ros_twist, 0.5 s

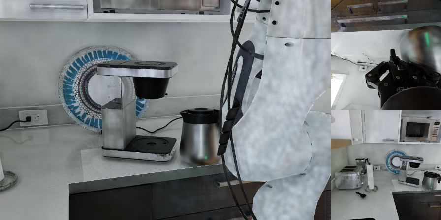R 349 -397 109, 51 -46 -72, 61 79 -8, 18. Camera -197 557 464, 65 -72 -25, -74 -67 0

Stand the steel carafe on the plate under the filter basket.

twist: {linear: {x: 0.006, y: -0.011, z: 0.025}, angular: {x: -0.02, y: -0.05, z: -0.01}}
gripper: {position: 0.000}
